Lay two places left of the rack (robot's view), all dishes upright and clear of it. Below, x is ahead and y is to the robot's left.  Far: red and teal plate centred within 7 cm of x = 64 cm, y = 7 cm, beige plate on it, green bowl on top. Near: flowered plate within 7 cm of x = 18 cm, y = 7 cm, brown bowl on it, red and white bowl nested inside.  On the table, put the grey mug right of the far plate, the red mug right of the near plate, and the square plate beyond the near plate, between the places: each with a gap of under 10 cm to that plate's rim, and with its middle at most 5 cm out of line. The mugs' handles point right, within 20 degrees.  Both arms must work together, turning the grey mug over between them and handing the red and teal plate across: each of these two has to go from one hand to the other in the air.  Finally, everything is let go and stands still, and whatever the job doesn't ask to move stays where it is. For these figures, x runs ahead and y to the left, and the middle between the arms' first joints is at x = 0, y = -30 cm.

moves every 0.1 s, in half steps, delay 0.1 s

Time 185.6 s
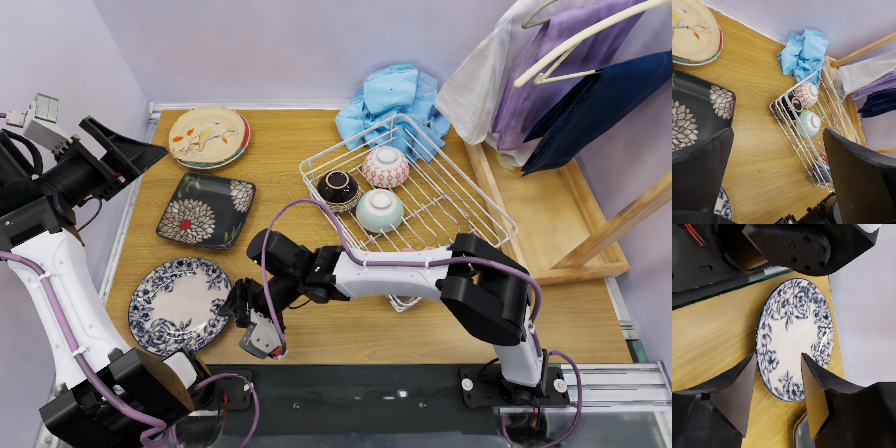C560 R443687305424548456438426526041 L419633361540525588571431488086

R558396521486530504505
R577442526477540493505
R563502522477536486500
R560534529475538482507
R560538533474542481507
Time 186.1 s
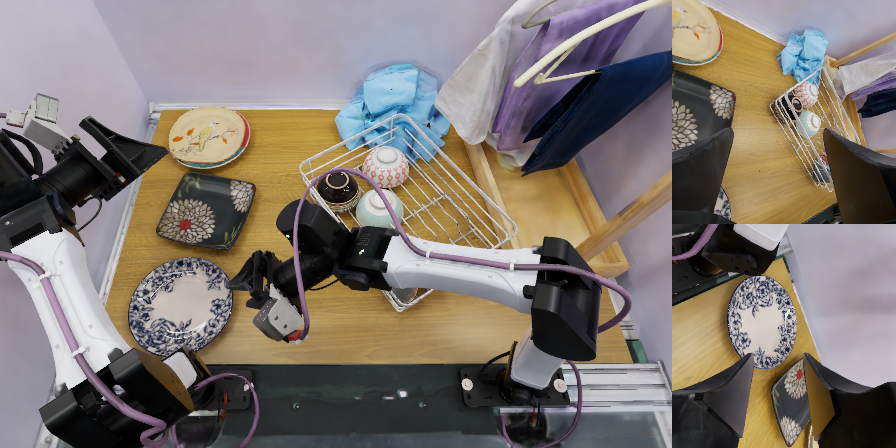C560 R454664307416541464447424538046 L419633361540525588571431488086

R552534527479536485505
R556510534479540489507
R560500533479544492507
R551516530480538491505
R559518532477540489507
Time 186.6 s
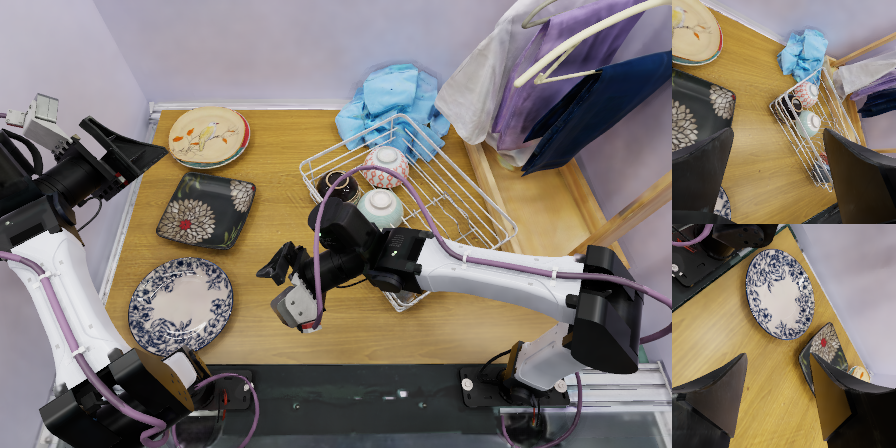C560 R466664311413544476451434557058 L419633361540525588571431488086

R562518532475542487507
R553528529478536488505
R561522531477540486507
R564520531475542487506
R555528527477536486505
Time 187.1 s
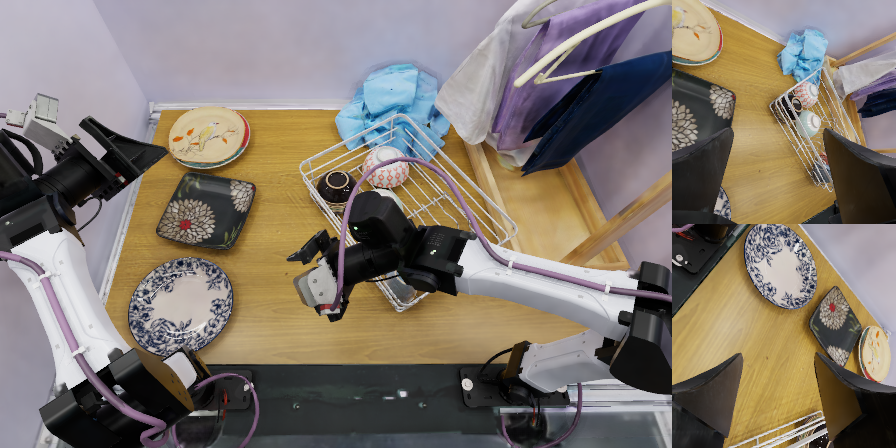C560 R478661315412546489461443573068 L419633361540525588571431488086

R563528529477540486500
R567528529474542485500
R555534527477536486500
R563532529476540484500
R567534532474542485500
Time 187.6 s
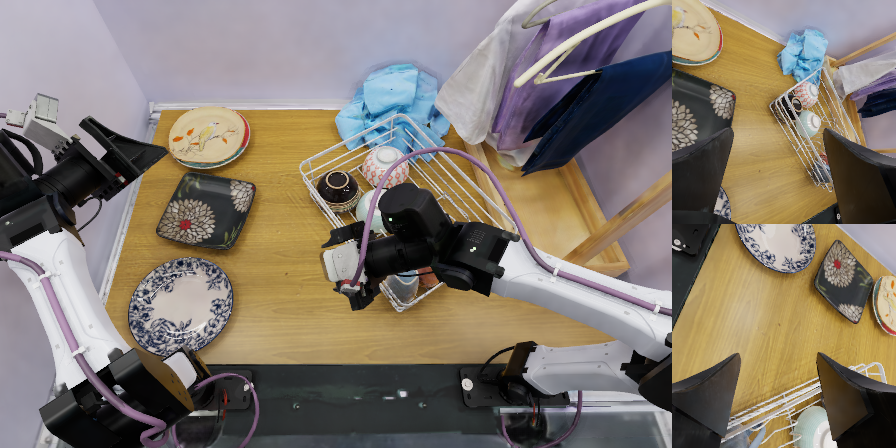C560 R491659319413550501475454585070 L419633361540525588571431488086

R555538527477536486500
R563538529477540486500
R567538529474540485500
R553542526477534486500
R563542529474538485500
